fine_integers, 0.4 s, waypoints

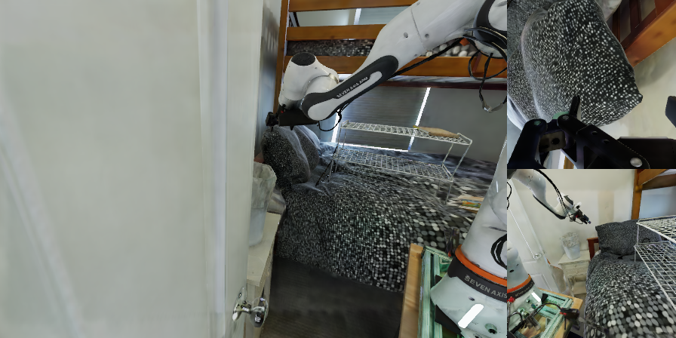R 687 -156 353, 46 -49 -74, 66 74 -8, 88. Camera 196 638 506, 59 -73 -35, -77 -64 4
68695,-15585,35326,8380,23028,-4254,8820

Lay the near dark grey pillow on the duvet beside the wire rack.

69475,-16169,35750,8401,22783,-4210,8820
